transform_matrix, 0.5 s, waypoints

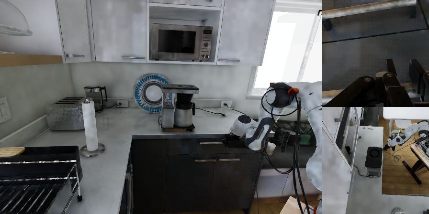R 583 -436 92, 39 -35 -85, 67 74 1, 22. Camera 62 627 716, 76 -58 -30, -60 -80 3
matrix: -0.627 0.672 0.394 0.583 0.576 0.741 -0.347 -0.436 -0.524 0.009 -0.851 0.092; gripper: 0.022

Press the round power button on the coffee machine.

matrix: -0.716 0.581 0.387 0.552 0.470 0.811 -0.347 -0.393 -0.515 -0.067 -0.854 0.129
